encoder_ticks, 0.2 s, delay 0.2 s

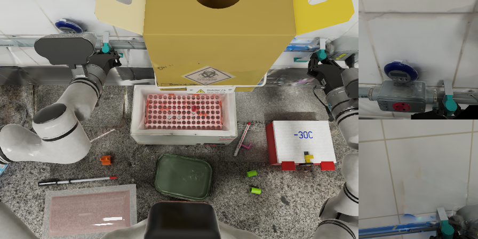R joints 18 91 -56 -121 -141 -81 193, 491 -376 303, 93 -4 -36, -6 -100 -4, 19. L joints -73 -47 124 116 120 82 -261, 492 201 320, 81 4 -58, 5 -100 -1, 19. Camera 149 5 845, 29 0 -96, 1 -100 0
2255,3086,1407,666,447,1126,4247,19,1214,1517,3455,3362,3414,2983,-919,19

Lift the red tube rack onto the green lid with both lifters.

2172,3059,1491,584,598,1088,4210,0,1269,1597,3370,3493,3347,2987,-931,0
